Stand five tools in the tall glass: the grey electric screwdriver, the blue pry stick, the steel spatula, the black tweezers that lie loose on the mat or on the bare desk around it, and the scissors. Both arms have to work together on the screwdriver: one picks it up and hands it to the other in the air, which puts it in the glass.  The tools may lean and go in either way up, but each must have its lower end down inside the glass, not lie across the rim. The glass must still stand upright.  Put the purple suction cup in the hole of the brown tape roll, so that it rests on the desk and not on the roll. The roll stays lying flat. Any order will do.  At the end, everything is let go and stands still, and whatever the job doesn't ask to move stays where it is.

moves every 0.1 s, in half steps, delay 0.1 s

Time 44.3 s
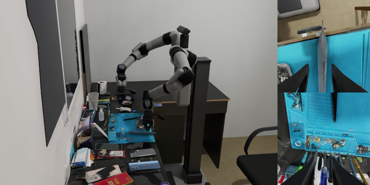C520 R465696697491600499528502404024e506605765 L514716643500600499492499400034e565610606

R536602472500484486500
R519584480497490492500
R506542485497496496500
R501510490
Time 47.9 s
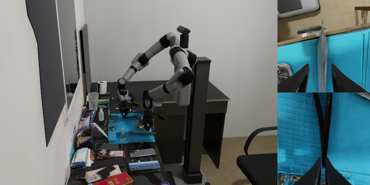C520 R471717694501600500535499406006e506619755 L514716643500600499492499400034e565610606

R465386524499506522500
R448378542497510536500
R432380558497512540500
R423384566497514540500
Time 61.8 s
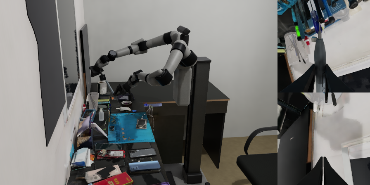C520 R404655741444574538441496419008e507598772 L453675697420560505467463413015e537617623

R485552504502452518500
R486554502502450518508
R486552500502450518507
R486550496502452516510
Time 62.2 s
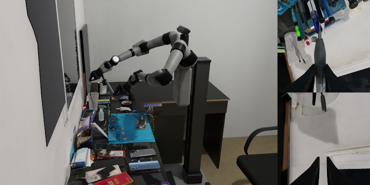C520 R400663739424564513475491404014e509602777 L453675697420560505467463413015e537617623

R486552498502454516506
R485558506501470510505
R487564506501482504500
R489556492500492502500
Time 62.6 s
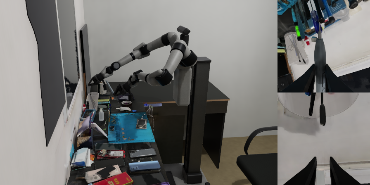C520 R397673741418558496499492400020e509607778 L453675697420560505467463413015e537617623

R490544483
R492522485
R495506495
R496498499
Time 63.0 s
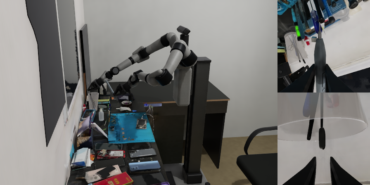C520 R396681739419558494502492400021e508612774 L453675697420560505467463413015e537617623

R496496501
R496496501
R496496499
hold
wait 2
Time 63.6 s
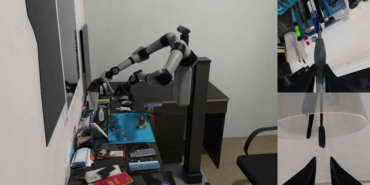C520 R396680739418557494501491400021e508612774 L453675697420560505467463413015e537617623

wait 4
R496514501
R492526501
R496532497
R499528492
R497514492
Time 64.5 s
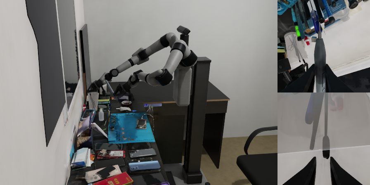C520 R395685740418557495501492400021e507615771 L453675697420560505467463413015e537617623

R499508496
R499504496498498500486
R500502498498498500486
R500500498500500500494
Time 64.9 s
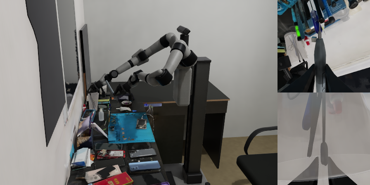C520 R394686739418557494501491400011e506616769 L453675697420560505467463413015e537617623

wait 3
R498494500
R496488501
R494478501
R492466503
R492458501
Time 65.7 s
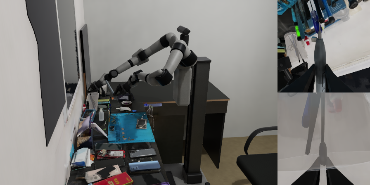C520 R393685739418557494502491400009e506615769 L453675697420560505467463413015e537617623

R493460505
R497470506
R501480504
R504492503
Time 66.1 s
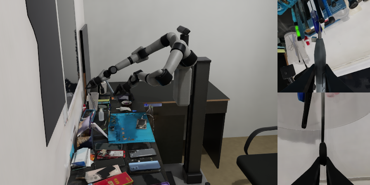C520 R392677739417556494501490400009e506612771 L453675697420560505467463413015e537617623

R502498502
hold
hold
R508514501
R514528500
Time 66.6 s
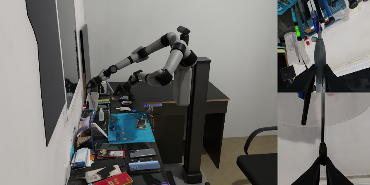C520 R392677739418556494501491400009e507612771 L453675697420560505467463413015e537617623

R514536500
R512542500
R506534501
R498524498
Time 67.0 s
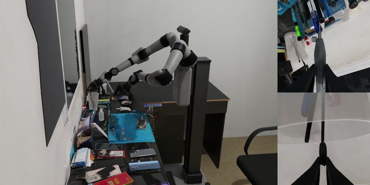C520 R394683739418557494501491400009e507614771 L453675697420560505467463413015e537617623

R499512496500498500513
R497502496498500502513
R498498498498500502509
hold
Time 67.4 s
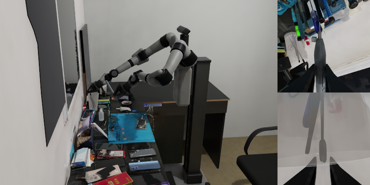C520 R394685739418557494501491400020e507615770 L453675697420560505467463413015e537617623

hold
hold
R502462498
R504424499
R519392492492504481500
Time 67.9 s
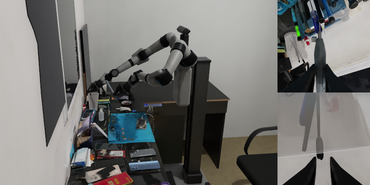C520 R395682738418557493502490401020e507613772 L453675697420560505467463413015e537617623

R534380488485508464500
R562388470481506459523
R580404460481508461523
R595426452481506461513
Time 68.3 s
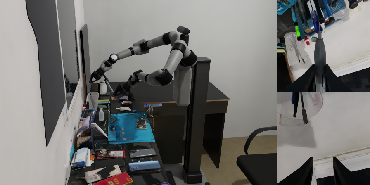C520 R405661732434574488493478403036e510598779 L453675697420560505467463413015e537617623

R601440453483506461500
R603448451483506461500
R606450445483506463500
R605474441485506464500
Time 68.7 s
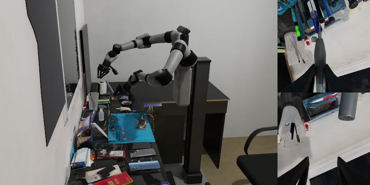C520 R426649720456587478481467407042e514589785 L453675697420560505467463413015e537617623

R601490441485506462500
R567520452488504470500
R535546466491504479500
R512538485496504487500
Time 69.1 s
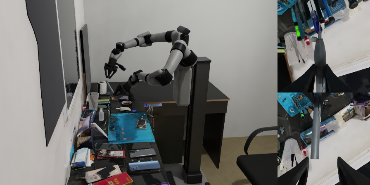C520 R441648709475592469471462412042e516587787 L453675697420560505467463413015e537617623

R511522493499500492500
R504504501
hold
hold
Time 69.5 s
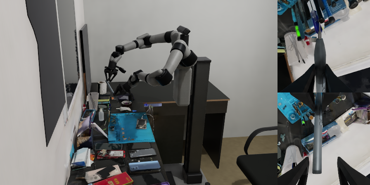C520 R443652708478592468468463413042e515589786 L453675697420560505467463413015e537617623

R504502499
hold
hold
hold
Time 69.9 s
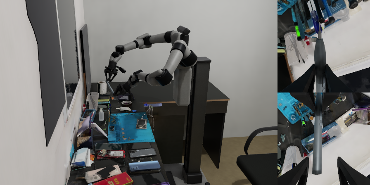C520 R443652708479593468468463413042e515590786 L453675697420560505467463413015e537617623

hold
R496518499
R492536499
R490550499
R492556499
R496536497500500500460
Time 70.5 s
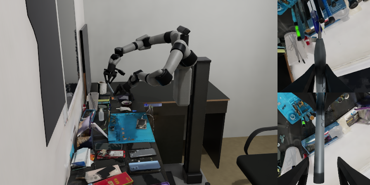C520 R441659708479593469468463413042e513592784 L453675697420560505467463413015e537617623

R500516498500498502460
R500506498500498502471
R500502500500500502486
R500502500500500502486
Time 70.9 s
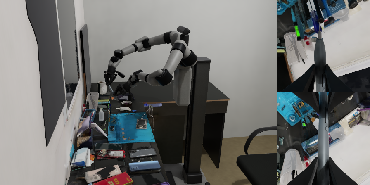C520 R441661707479593468468463413015e513594784 L452675697420560504467463413015e537617623

R500502500500500502486
L500500500500500500528
L500500500500500500528
L502500500500500500523
L502500500500500500505
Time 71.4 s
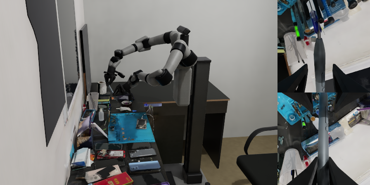C520 R441661707479592469469463413015e513594784 L452675697420560504467462413041e537617623

hold
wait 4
L520486499
L543470498
R474472517506502503490 L555456499
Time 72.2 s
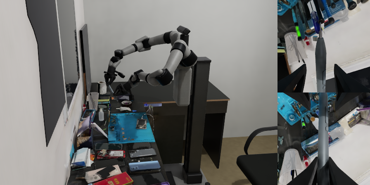C520 R441661707478592468469463413015e513593783 L457673697420560505467463413041e538616622

R445444533511502506490 L553452493
R416412554517506510490 L548462490
R406396556518506515490 L541468491e520454483
R409408565526506520490 L521484493e509462493
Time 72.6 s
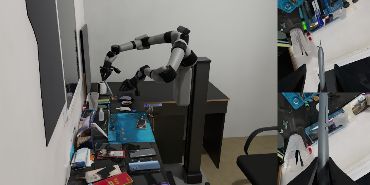C520 R427648717473594479467470410015e511590780 L467666697421561505467463413041e542610618

R411420575531508522490 L503486496
R416456588541510526490 L494492497
R417482594548514531490 L498498498
R430510570543512526490
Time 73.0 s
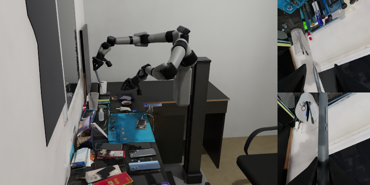C520 R411638733456590503465486407015e509586775 L468664697420560505467463413041e543606617

R443526549534510521490 Le498482502
R470518516517504510490 Le498482502
R492512499 L495496495
L496498499
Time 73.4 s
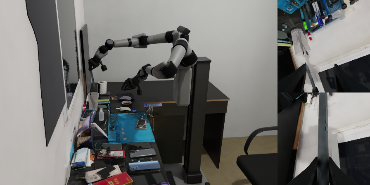C520 R402641743447581523460500408015e507588770 L468664696420560504467463413041e543605618

hold
hold
hold
hold
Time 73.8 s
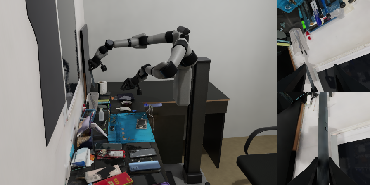C520 R402642742447582524460500408015e507588770 L467664696420560504468462413041e543604618

hold
hold
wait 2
R510536497
R519574494
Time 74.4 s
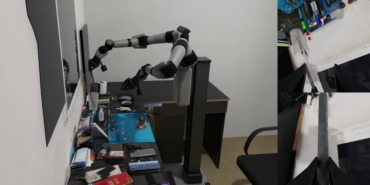C520 R402642742447581524459500409015e507589770 L467664696420560504468462413041e543604618

R521608495
R518624504
R505610509
R498600500
